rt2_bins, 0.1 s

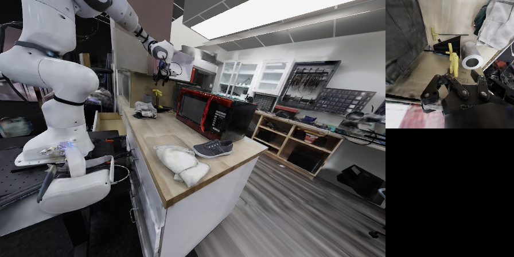R 378 -549 263, 43 -3 -90, -11 99 -8, 67. Camera -663 -128 317, 69 -62 -36, -60 -78 19

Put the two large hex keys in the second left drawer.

0 128 128 128 128 128 128 59
